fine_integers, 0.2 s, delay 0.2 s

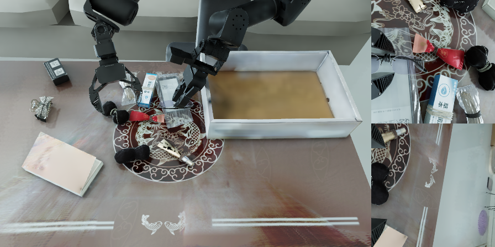R 472 -330 180, 76 24 -60, 29 -96 -1, 94. L 320 -172 40, 26 -48 -84, -97 -17 -20, 29. Camera 934 -165 864, -54 2 -84, 0 100 3
47186,-32963,17990,-26612,-3836,-13252,9440,31974,-17159,3983,21251,-18857,7858,2898

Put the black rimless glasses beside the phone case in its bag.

47186,-32963,17990,-26612,-3836,-13252,9440,31926,-16962,3897,21257,-18875,7850,2365
